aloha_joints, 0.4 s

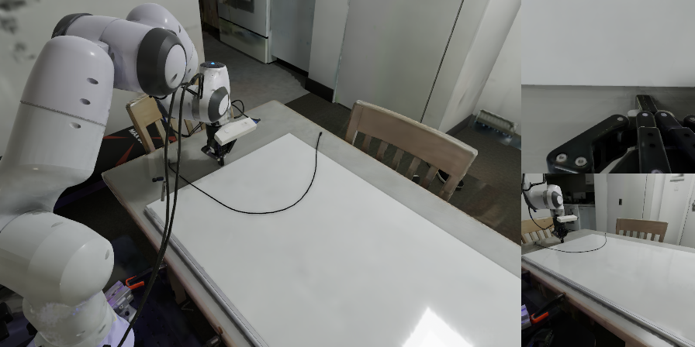R joints 29 45 5 -99 -6 143 -56, 549 360 13, -1 -1 -100, -100 -2 1, 0. Camera 54 -450 793, 48 58 -66, 77 -64 0
[0.502, 0.781, 0.085, -1.733, -0.100, 2.489, -0.974, 0.01]

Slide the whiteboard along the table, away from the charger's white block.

[0.468, 0.766, 0.086, -1.796, -0.106, 2.548, -0.999, 0.00]
